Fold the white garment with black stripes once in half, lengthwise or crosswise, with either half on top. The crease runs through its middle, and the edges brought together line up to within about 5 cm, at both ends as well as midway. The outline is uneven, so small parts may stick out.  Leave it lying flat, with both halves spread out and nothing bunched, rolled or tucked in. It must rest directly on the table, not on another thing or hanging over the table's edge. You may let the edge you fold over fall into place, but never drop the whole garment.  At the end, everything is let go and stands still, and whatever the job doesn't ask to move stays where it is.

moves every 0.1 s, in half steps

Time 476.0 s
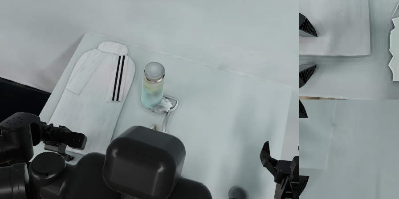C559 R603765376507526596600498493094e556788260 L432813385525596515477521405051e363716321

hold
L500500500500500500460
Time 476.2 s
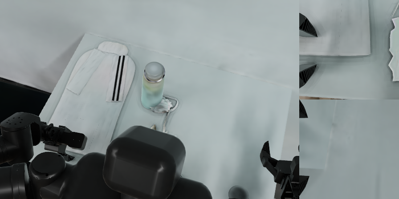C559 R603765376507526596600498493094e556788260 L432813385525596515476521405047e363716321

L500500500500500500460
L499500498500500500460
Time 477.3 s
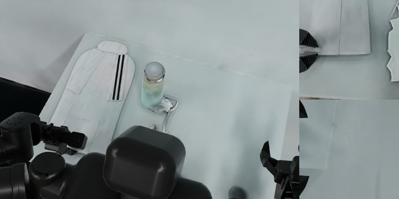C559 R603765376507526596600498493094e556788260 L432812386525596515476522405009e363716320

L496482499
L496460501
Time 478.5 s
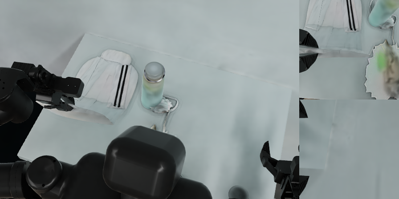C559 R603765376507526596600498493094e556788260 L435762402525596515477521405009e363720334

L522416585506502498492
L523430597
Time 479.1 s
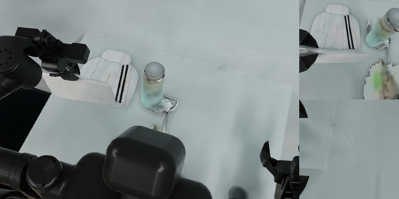C559 R603765376507526596600498493094e556788260 L440747421526595517477523406009e368718356

L506496527
L506496527
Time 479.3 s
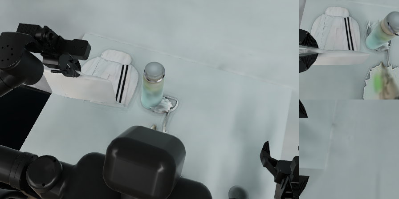C559 R603765376507526596600498493094e556788260 L441747425526595517477523406009e370718359

L507496529500502500492
L507496529
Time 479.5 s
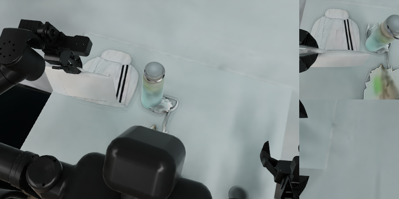C559 R603765376507526596600498493094e556788260 L442746428526595517476523406009e371718362

L503498518
L505502517
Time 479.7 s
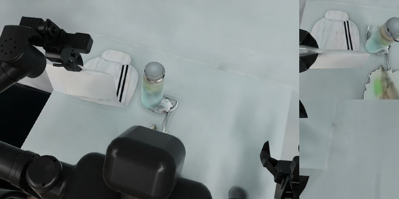C559 R603765376507526596600498493094e556788260 L442746430526595517476523406009e372718363

L507504523
L508504527502502499492
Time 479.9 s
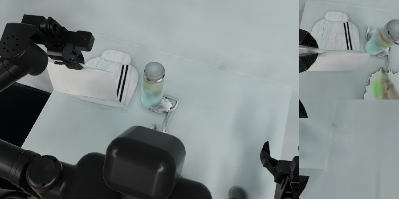C559 R603765376507526596600498493094e556788260 L443746432526595517476523406009e373718365

L507504529
L507504529
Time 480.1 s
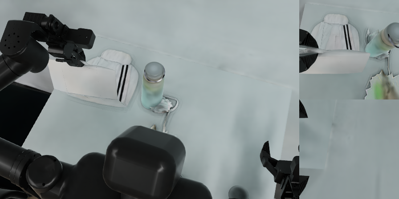C559 R603765376507526596600498493094e556788260 L444747435527595517475524406009e374719367

L507504529
L507502529
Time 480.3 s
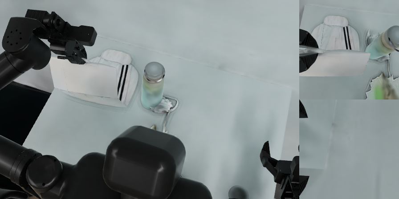C559 R603765376507526596600498493094e556788260 L444747438527595517475524406009e375719369

L507504529
L505504517
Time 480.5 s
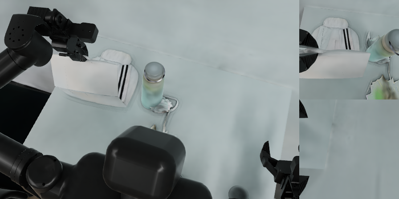C559 R603765376507526596600498493094e556788260 L445747440527595517475524406009e376719371

L505506517
L506506525502502501492
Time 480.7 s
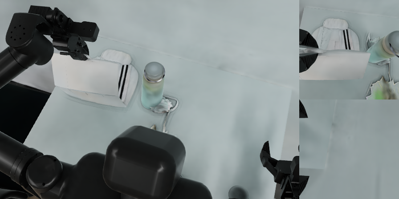C559 R603765376507526596600498493094e556788260 L446747441527595517475524406009e377719371

L506510527e510490512
L506510527e509490510
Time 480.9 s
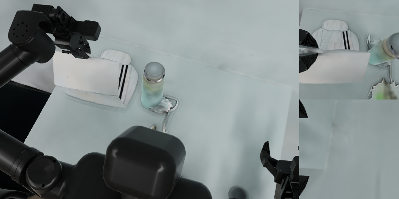C559 R603765376507526596600498493094e556788260 L447749445526595517474524406009e378718373

L506504527
L509506529
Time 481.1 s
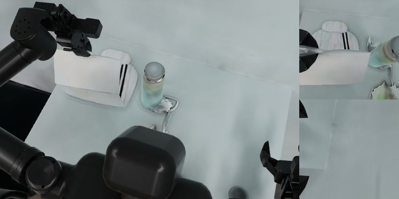C559 R603765376507526596600498493094e556788260 L447749447526595517474524406009e380718375

L507508529502502499492
L507510529
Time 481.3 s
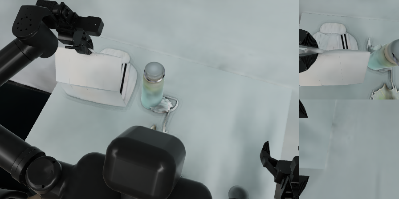C559 R603765376507526596600498493094e556788260 L448750450527595518474525407009e381718376

L503508518
L505510515
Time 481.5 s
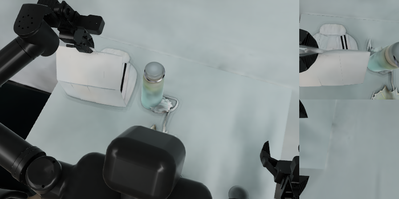C559 R603765376507526596600498493094e556788260 L449751452527595518474525407009e382718377

L506512521
L507516525
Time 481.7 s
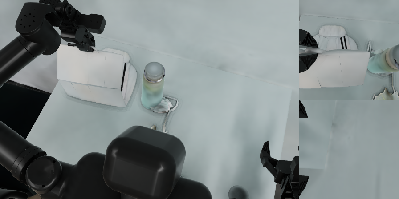C559 R603765376507526596600498493094e556788260 L450752454527595518474525407009e383718378

L506518525e509492510
L506518525502500499492e509492508
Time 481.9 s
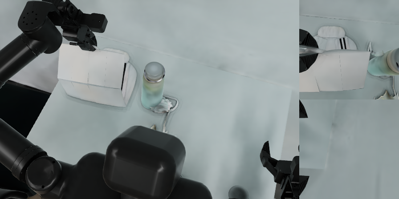C559 R603765376507526596600498493094e556788260 L450754456527595518474525407009e384718379

L506512525
L507512525
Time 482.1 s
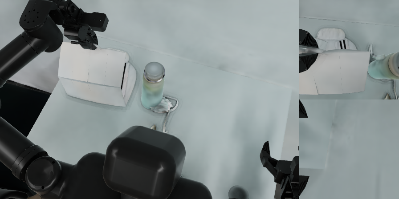C559 R603765376507526596600498493094e556788260 L451755459527594519474526407009e385717381

L507516525500502500492
L503510516
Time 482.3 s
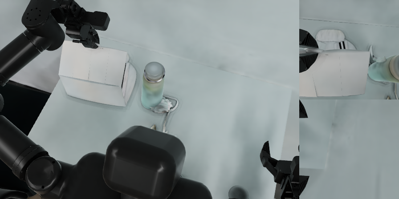C559 R603765376507526596600498493094e556788260 L452756461527594518473526407009e386717382

L503512516
L506516521
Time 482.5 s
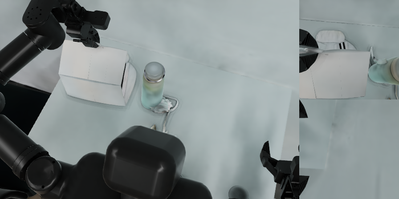C559 R603765376507526596600498493094e556788260 L452758463528594518473526407009e387718383

L509520522502502501492
L506520521
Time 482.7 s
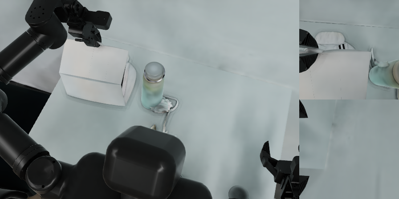C559 R603765376507526596600498493094e556788260 L453759465527594519472526408009e388718384

L506520521
L506520521
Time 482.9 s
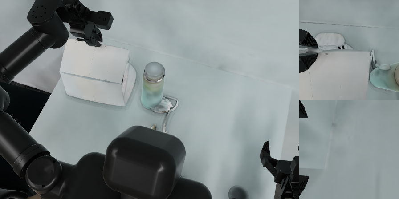C559 R603765376507526596600498493094e556788260 L454761467527594519472527408009e390719385

L507520523
L507520523
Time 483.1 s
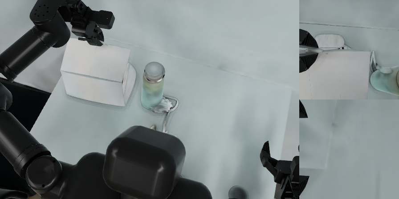C559 R603765376507526596600498493094e556788260 L455763470527594519472527408009e392719387

L502512514
L502514512
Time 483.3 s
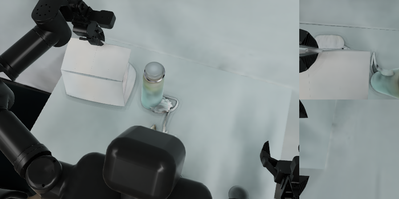C559 R603765376507526596600498493094e556788260 L455764471527594519472527408009e393719387

L505518517502502499492
L508524519
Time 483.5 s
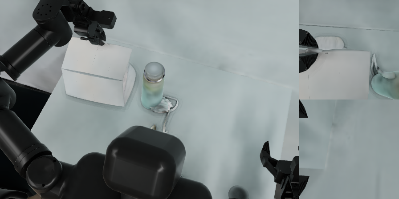C559 R603765376507526596600498493094e556788260 L456766473528594519471527408009e394720388

L506524519
L506524519
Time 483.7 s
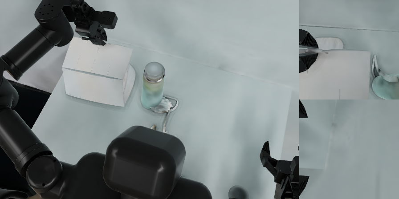C559 R603765376507526596600498493094e556788260 L456768474528594519471527408009e395721389

L506524519e513496509
L504524520e511496507
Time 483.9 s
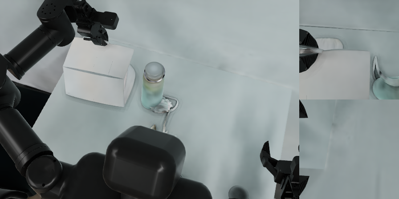C559 R603765376507526596600498493094e556788260 L457771477528594519471527408009e397721390

L502520520
L502510512
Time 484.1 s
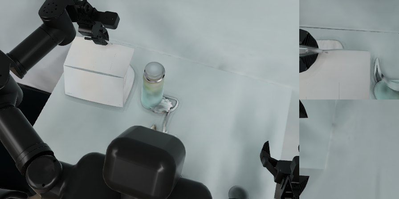C559 R603765376507526596600498493094e556788260 L458773478528594519471527408009e398721391

L503516510502500499492
L504522513
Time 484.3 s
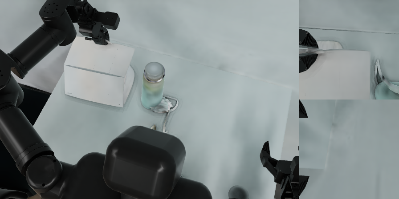C559 R603765376507526596600498493094e556788260 L458774480528594520472528408009e399721392

L506528513
L504526513
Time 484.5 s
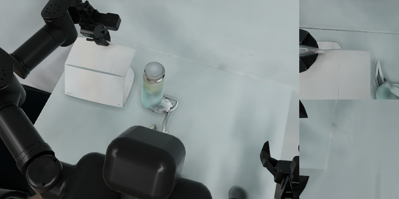C559 R603765376507526596600498493094e556788260 L459777481528594520472528408009e400722392

L504526513
L505526515
